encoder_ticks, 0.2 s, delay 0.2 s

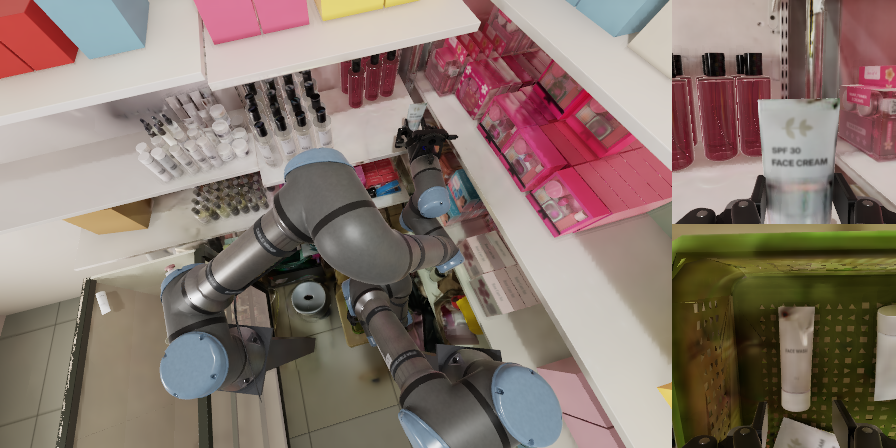R joints 118 40 69 -195 -99 -81, 199 -90 -853, 1 -16 -99, 95 32 -4, 49. L joints 30 -30 80 -219 -24 -10, 701 -154 61, 99 11 -7, 11 -99 0, 49. Camera 76 2 650, 41 9 -91, 9 -99 -6
3394,2508,2833,-174,926,1129,49,2387,1703,2956,-440,1774,1934,49

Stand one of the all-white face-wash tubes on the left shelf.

3386,2588,2693,-111,926,1120,49,2386,1704,2957,-443,1775,1934,65
